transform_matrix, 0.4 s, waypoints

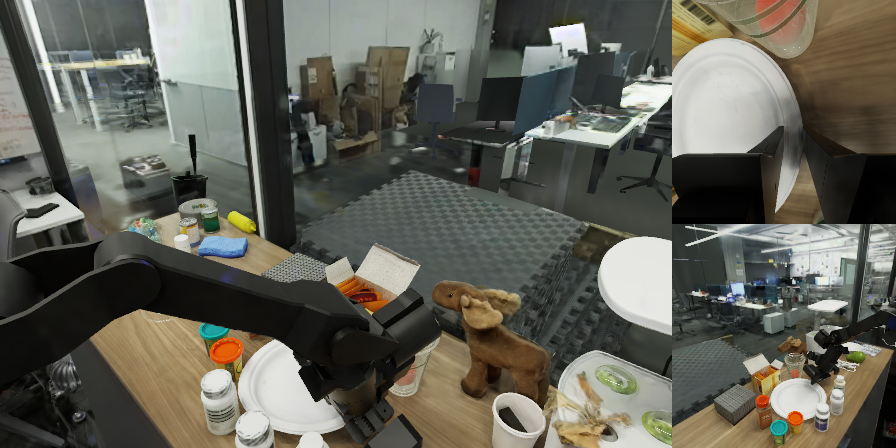R 521 -114 36, 37 24 -90, -13 -94 -30, 13. Camera 223 -361 510, 65 61 -44, 68 -73 -1
matrix: 0.919 -0.130 0.371 0.521 -0.229 -0.944 0.237 -0.114 0.319 -0.303 -0.898 0.036; gripper: 0.013

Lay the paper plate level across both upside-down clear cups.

matrix: 0.916 -0.136 0.377 0.518 -0.239 -0.941 0.240 -0.091 0.322 -0.310 -0.895 0.096; gripper: 0.000
